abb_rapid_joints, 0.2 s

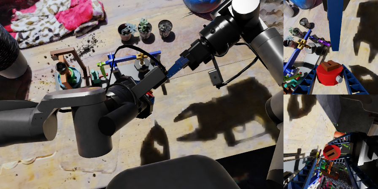R joints -67 -58 50 -55 -143 99 70, 377 -120 207, -36 85 -40, -33 28 90, 65. L joints -86 49 -61 -127 63 69 54, 359 -63 188, 40 -48 -78, -87 -47 -16, 54. Camera 144 -7 841, 30 -6 -95, -21 -98 0
T_ROB_R: MoveAbsJ [-66.6,-57.6,50.5,-55.3,-142.8,99.1,70.4], vmax, fine, tool0;
T_ROB_R: g_MoveTo 65.0;
T_ROB_L: MoveAbsJ [-85.6,48.8,-61.3,-126.6,62.6,68.9,53.6], vmax, fine, tool0;
T_ROB_L: g_MoveTo 53.9;

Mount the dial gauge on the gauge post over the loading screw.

T_ROB_R: MoveAbsJ [-68.4,-56.9,50.4,-50.7,-142.6,102.1,69.2], vmax, fine, tool0;
T_ROB_R: g_MoveTo 66.0;
T_ROB_L: MoveAbsJ [-83.5,54.3,-57.7,-125.1,68.9,67.9,52.8], vmax, fine, tool0;
T_ROB_L: g_MoveTo 12.3;
